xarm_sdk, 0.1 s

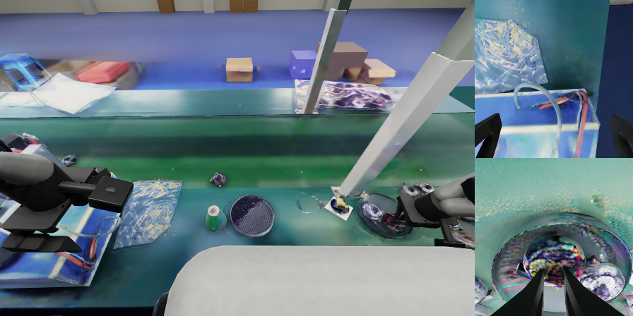R 289 -378 49, 17 -1 -98, 7 100 0, 15. L 206 327 216, -1 -1 -100, -100 1 1, 89. Base. Camera 64 60 528, 69 1 -72, 1 -100 -1
right.set_servo_cartesian([289.5, -377.7, 49.1, 179.9, 10.0, 176.2])
right.set_gripper_position(146)
left.set_servo_cartesian([205.6, 327.1, 215.8, 179.6, -0.5, -90.8])
left.set_gripper_position(842)
base.move(0.0, 0.0, 0.0)

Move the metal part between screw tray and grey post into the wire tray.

right.set_servo_cartesian([288.6, -376.5, 46.2, 179.9, 10.0, 176.2])
right.set_gripper_position(0)
left.set_servo_cartesian([205.7, 327.3, 215.8, 179.6, -0.4, -90.7])
